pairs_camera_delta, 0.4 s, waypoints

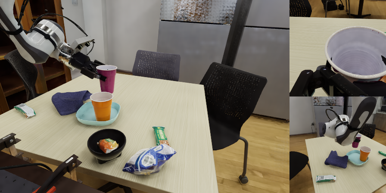R -165 -92 756, 88 46 9, -14 43 -89, 80. Camera 421, 5 -90 -43

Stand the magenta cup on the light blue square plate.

position x=-57 y=+17 z=-18 rotation rx=+1.3 ry=+0.8 rz=+0.6 grip=+1
